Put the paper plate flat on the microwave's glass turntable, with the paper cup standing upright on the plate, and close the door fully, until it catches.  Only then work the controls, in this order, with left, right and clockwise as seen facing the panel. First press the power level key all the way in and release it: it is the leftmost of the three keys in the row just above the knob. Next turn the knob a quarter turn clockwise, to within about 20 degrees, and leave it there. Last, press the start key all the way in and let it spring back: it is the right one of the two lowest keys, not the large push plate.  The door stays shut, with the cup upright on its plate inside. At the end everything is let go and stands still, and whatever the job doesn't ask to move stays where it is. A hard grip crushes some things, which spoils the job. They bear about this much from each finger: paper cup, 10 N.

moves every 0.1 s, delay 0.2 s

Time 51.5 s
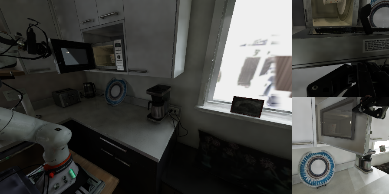C521 R320490485542525587489597478000e344524332

R543504484504500498500
R543504485504500497500
R548504486504500497500
R550505487505501497500
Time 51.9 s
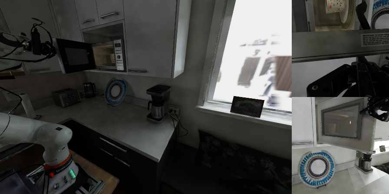C521 R329490482543523587489597480000e346526327

R553505488505501496500
R539505490504500496500
R539505491504500496500
R540505492504500497500
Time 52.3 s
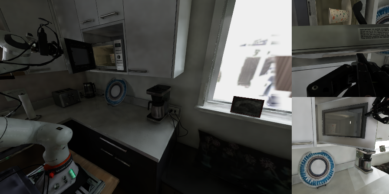C521 R343490480544520587489598483000e348528322

R546505493504500497500
R537505493503500497500
R539505496503500497500
R540505498504499496500
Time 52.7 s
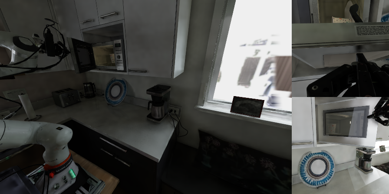C521 R354490480546517587491599486000e349530319

R546504500504500496500
R537505499503500497500
R539505501503500497500
R540504504504500496500
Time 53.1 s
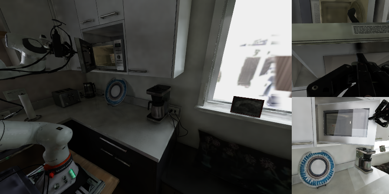C521 R366490480546514588492599488000e351530318

R546504507504501496500
R537504506503501497500
R537505510503501497500
R537504514503500497500
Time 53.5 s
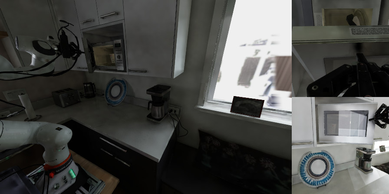C521 R377490482547511588493599491000e351530319

R542504518503500497500
R534505515503500498500
R534505519503500499500
R533504522503500499500
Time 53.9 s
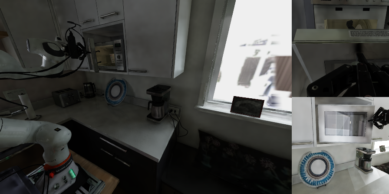C521 R390490485549508587496600493000e349527324

R537501526504500498500
R529500521504500499500
R531500525504500499500
R530499529503500499500
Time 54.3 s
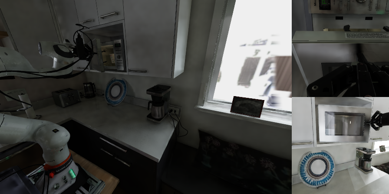C521 R398491490549505587498600495000e348524330

R532499533504500499500
R533499539503499499500
R533500542503499499500
R526500536
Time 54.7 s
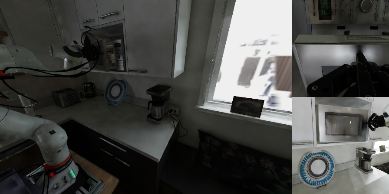C521 R408491496550502586499600498000e347520340

R522500534
R517499530
R510498523
R507498519
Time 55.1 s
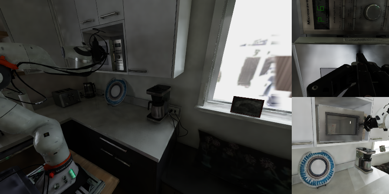C521 R418492506551501586499600499000e347517353

R505499517
R505499515
R505500514
R505501513
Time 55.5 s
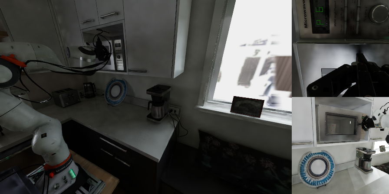C521 R421491511551501586500600500000e349515360

R506501514
R507501514
R508501515
R509501516
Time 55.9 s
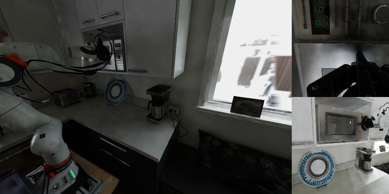C521 R422491512551500586500600500000e350515362

R509501515
R509501515
R508501513
R505501510
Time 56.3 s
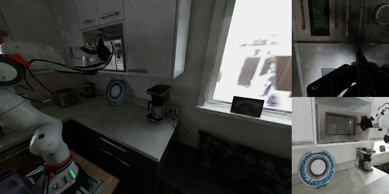C521 R424491514551500586500600500000e350515364

R502501508
R502501508
R502501508
R502501508
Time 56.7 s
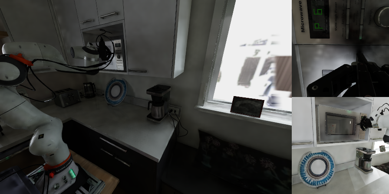C521 R425491515551500586500600500000e351515365

R502501508
R502502508
R502502508
R502502508
R502502508
R502502508
R502502508
R502502508
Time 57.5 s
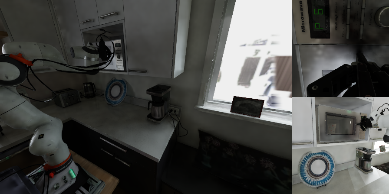C521 R425491515551500586500600500000e352515365

R501501504
R500501500
R500499491
R500498483
R505500478
R509505477
R507509482
R506511488
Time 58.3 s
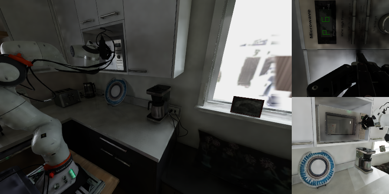C521 R427488512550499587500600502000e354514362

R504510493
R502509498
R502508501
R500507502
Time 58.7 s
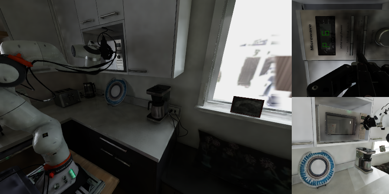C521 R431489509551499586499600501000e355514361

R499505503
R499502503
R499501503
R499500504
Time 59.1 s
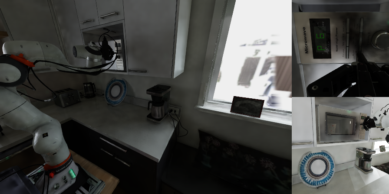C521 R432491510551500586498600500000e356514361

R500501505
R500501506
R501501507
R501501507
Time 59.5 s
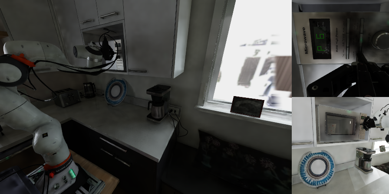C521 R432490510550500586499600501000e356514362

R501501507
R501501507
R501501507
R501501507
